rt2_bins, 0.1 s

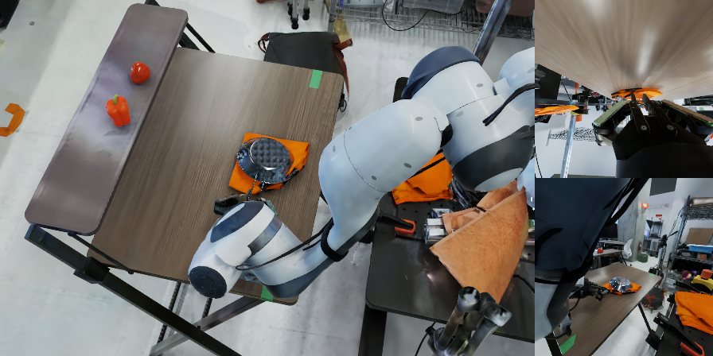R 596 143 36, 0 -84 -54, 100 1 -2, 22. Camera 402 798 1173, 13 -52 -84, -97 -25 0

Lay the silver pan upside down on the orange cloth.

0 128 128 128 128 128 128 255
